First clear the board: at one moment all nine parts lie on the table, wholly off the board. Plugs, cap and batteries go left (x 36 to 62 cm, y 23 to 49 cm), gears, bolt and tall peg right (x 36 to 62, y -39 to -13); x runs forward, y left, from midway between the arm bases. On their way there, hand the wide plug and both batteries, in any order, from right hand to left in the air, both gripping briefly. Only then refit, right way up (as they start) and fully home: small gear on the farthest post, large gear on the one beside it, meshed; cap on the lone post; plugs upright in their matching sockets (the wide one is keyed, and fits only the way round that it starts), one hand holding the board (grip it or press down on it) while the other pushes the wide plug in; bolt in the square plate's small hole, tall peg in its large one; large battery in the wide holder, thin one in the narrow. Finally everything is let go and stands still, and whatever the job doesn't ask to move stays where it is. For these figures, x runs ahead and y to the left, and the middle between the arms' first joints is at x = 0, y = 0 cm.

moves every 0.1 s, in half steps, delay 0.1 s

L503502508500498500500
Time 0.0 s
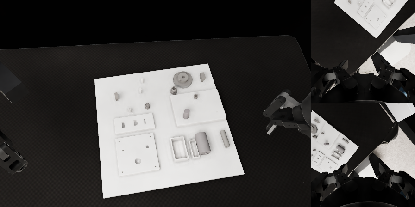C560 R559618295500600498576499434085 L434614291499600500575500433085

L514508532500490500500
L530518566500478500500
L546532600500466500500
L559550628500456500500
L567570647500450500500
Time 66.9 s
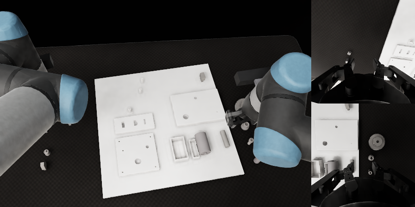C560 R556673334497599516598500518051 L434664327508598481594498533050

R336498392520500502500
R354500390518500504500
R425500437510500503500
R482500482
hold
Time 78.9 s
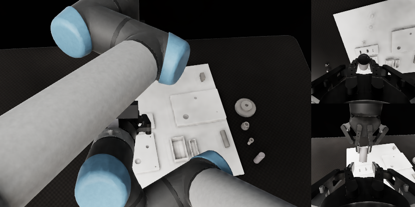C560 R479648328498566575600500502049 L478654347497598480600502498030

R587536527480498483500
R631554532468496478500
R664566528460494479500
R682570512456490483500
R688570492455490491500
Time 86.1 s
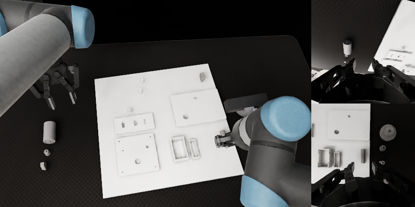C560 R549676321495597525598500520049 L435663343516587453594501534044

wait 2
R499520508
R498560518
R496576520
R497552510
R498516500
R498502498
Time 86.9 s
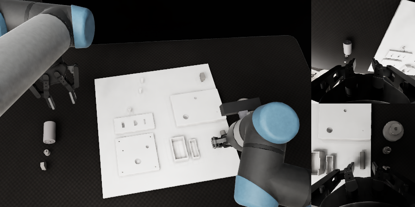C560 R549685325495597526598500520049 L435663343516587453594501534044

R498504498
R498504498
R498502498
R498502498
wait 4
R500500500500500500460
R500500500500500500460
R500500500500500500460
R500500500500500500466
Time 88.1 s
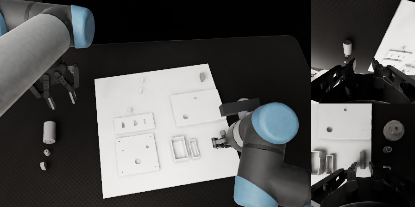C560 R548686324495597525598500520019 L435663343516587453594501534044

R500500500500500500481
R500500500500500500486
R500500500500500500486
R500500500500500500486
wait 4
R498484500
R498470500
R485452504516498504490
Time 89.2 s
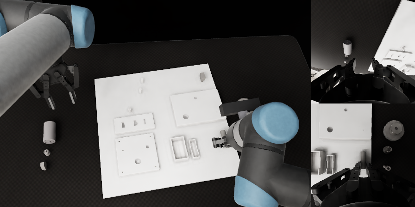C560 R548683324495597525598500520014 L435663343516587453594501534044

R473444509534496506490
R456440513545494509490
R450440514545494511490
R448446516535494510490
R448450514527496507490
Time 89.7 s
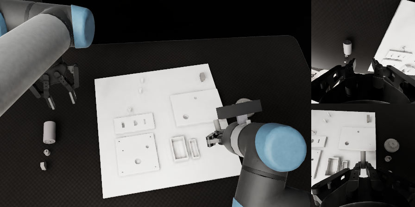C560 R539671327487585551597501524014 L435663343516587453594501534044

R454460511514498502490
R461468507506500501490
R477480505
R492490503
R500496502
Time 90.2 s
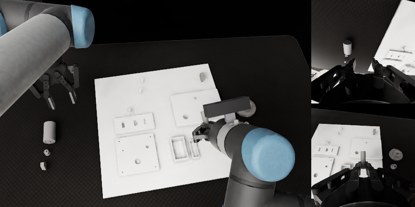C560 R532665328485582556597501525014 L435663343516587453594501534044

hold
R500496502
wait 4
R491498507
R465494524504498498490
R422490547508498497490
R374486563515496496490
R331486564516496498490
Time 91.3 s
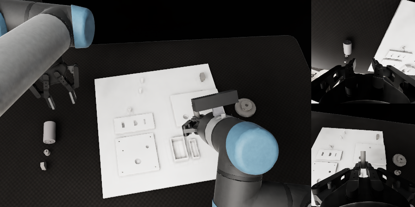C560 R520663335486579560597498526014 L435663343516587453594501534044

R300486553520496502490
R287490533521498509490
R293494510521498511490
R326498493517498512490
R385500488511498509490
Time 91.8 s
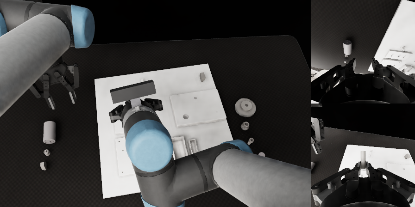C560 R475660342481568571596498528014 L435663343516587453594501534044

R449502492505498505490
R486502496
hold
hold
hold
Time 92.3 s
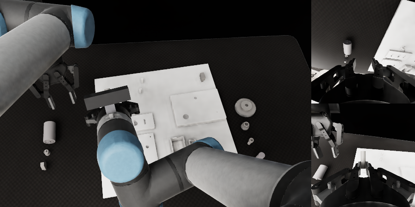C560 R468660341479566572596500528014 L435663343516587453594501534044

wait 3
L537480510511504505500
L619432528537510514500
L697386536558512517500
L686390524555510513500
L602440508530504504500
L528486499508502501500
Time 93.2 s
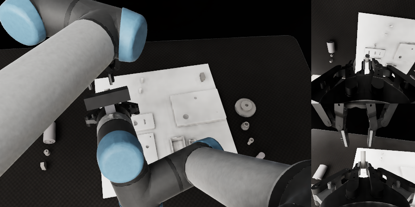C560 R468660341479566572596500528014 L466645349505598482596500528044

L500504498
L500504498
L498504498
L498504498
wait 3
L500522496
L501558490
L502572486
L503548490
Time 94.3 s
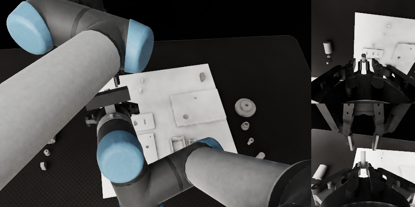C560 R468660341479566572596500528014 L465653347506598482596500527044

L502516496
L502504500
hold
hold
hold
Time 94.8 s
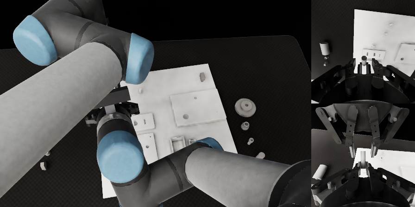C560 R468660341479566572596500528014 L466655347505598482596500527044

hold
L502500500500498500460
L502500500500498500460
L500500500500498500460
L500500500500500500472
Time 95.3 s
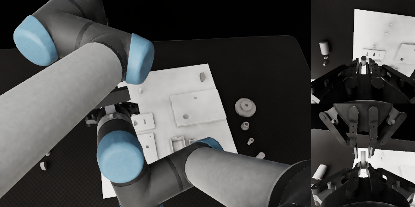C560 R468660341479566572596500528014 L466655347506598482596500528021

L500500500500500500486
L500500500500500500487
L500500500500500500487
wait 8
R500500500500500500518
R500500500500500500518
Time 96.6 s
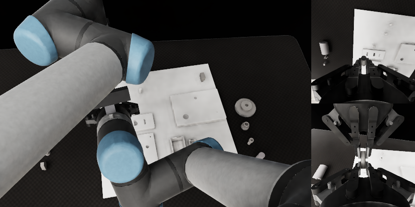C560 R468660341479566572596500528014 L466655347506598482596500528013

R500500500500500500518
R500500500500500500510
hold
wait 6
R503490488
R507480477
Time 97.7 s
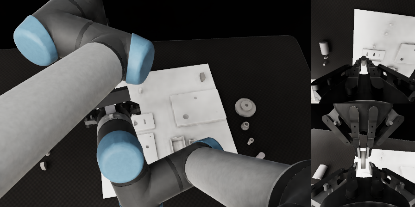C560 R468660341479566572596500528032 L466655347506598482596500528013

R513462459
R516454452
R516454454
R510464463
R506480481
